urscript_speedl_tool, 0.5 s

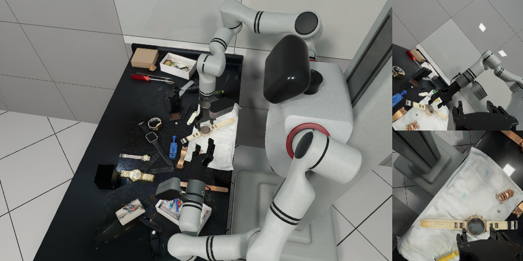R 40 915 680, 0 100 -1, -87 0 -50, 56. L 28 760 477, 18 0 98, 63 -77 -11, 58. Camera 966, 0 82 58, 100 0 0

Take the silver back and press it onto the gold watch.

speedl(in_tool([-0.012, 0.000, -0.042, 0.00, 0.00, 0.00]), a=5) # right
rq_move(27) # right
speedl(in_tool([0.000, 0.000, 0.000, 0.00, 0.00, 0.00]), a=5) # left
rq_move(19) # left
